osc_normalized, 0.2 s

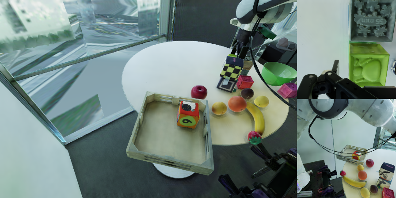R 652 -343 94, 0 0 -100, -72 69 0, 88. Camera 315 448 518, 58 -38 -72, -55 -84 0

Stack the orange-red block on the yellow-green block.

[-0.009, 0.001, 0.157, 0.000, 0.000, 0.000, -1.00]
